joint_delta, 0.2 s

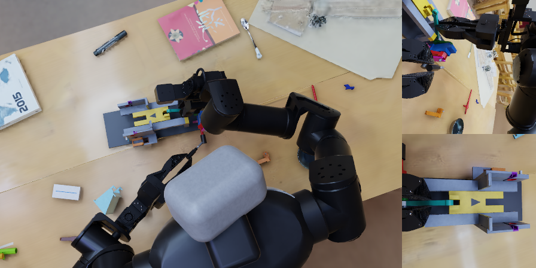R joints -34 -23 58 -113 36 75 80, 390 -22 87, 6 32 -94, 99 -16 1, 8. L joints 32 59 -26 -140 19 10 -6, 232 16 161, 44 -82 -37, -88 -47 -2, 11. Camera 96 24 1403, 15 -6 -99, -35 -94 0

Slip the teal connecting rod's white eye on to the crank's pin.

R488517518521543510536492 L500500500500500500500489
